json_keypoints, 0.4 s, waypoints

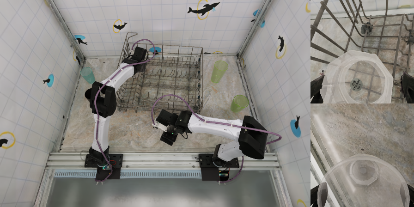R 123 -38 83, 11 25 -96, 92 -40 0, 82. L 552 163 137, 67 26 -69, 14 -96 -22, 82. Camera -177 -10 954, 49 4 -87, 1 -100 -4
{"right": {"points": [109.7, -68.1, 198.3, 76.6, -17.5, 82.8, 169.8, -58.4, 83.0]}, "left": {"points": [471.1, 132.3, 220.8, 558.7, 114.1, 126.1, 544.6, 212.2, 148.8]}}

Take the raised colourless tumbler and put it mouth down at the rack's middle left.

{"right": {"points": [131.9, -108.3, 313.7, 99.5, -28.6, 224.8, 147.2, -57.2, 202.0]}, "left": {"points": [439.6, 111.7, 283.1, 520.5, 84.3, 184.9, 508.4, 183.4, 199.1]}}
